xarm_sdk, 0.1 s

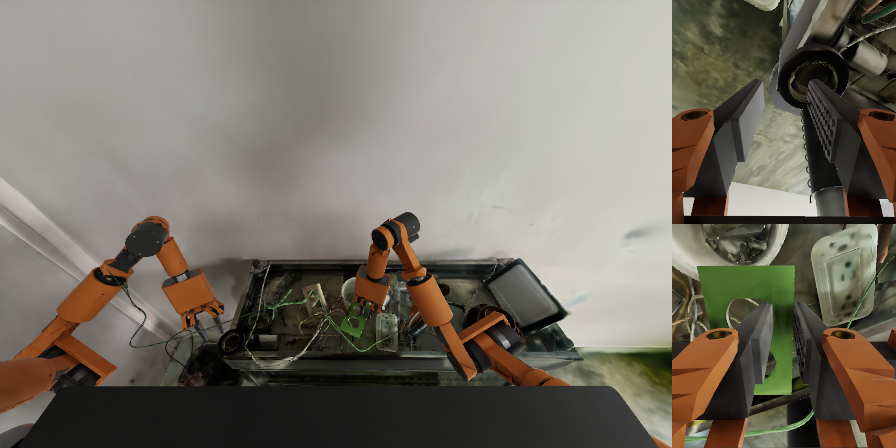R 378 -90 120, -1 2 -100, -43 -90 -1, 15. L 309 342 147, -30 -15 -94, 46 -89 0, 33. Base. Camera 56 0 795, 73 0 -69, 0 -100 0
right.set_servo_cartesian([378.0, -89.7, 119.9, -179.3, 1.0, -25.5])
right.set_gripper_position(173)
left.set_servo_cartesian([309.4, 341.9, 147.4, -179.8, 19.8, 27.2])
left.set_gripper_position(385)
base.move(0.0, 0.0, 0.0)

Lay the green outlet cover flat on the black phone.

right.set_servo_cartesian([409.7, -115.0, 117.1, -178.6, 2.6, -40.2])
right.set_gripper_position(112)
left.set_servo_cartesian([309.4, 342.1, 147.4, -179.8, 19.8, 27.2])
left.set_gripper_position(402)
